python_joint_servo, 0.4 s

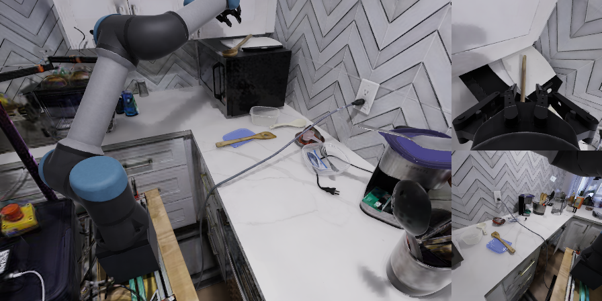R joints -137 -45 33 -121 -102 -14, 616 689 467, 64 31 -70, 67 -67 31, 45. Camera 171 -489 589, 25 77 -58, 95 -33 -2
arm.servo_j([-2.391, -0.794, 0.571, -2.116, -1.778, -0.239])
arm.gripper.move(0.045)

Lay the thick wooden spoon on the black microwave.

arm.servo_j([-2.387, -0.801, 0.577, -2.112, -1.783, -0.235])
